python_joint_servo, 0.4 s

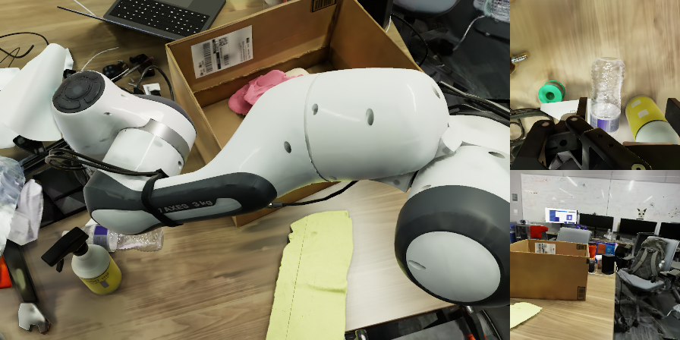R joints 20 43 32 -85 -27 121 -20, 515 497 212, 3 -1 -100, -98 20 -3, 79. Camera 93 372 996, 50 -11 -86, -23 -97 0
arm.servo_j([0.346, 0.753, 0.557, -1.485, -0.477, 2.115, -0.354])
arm.gripper.move(0.079)

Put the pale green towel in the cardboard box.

finish()
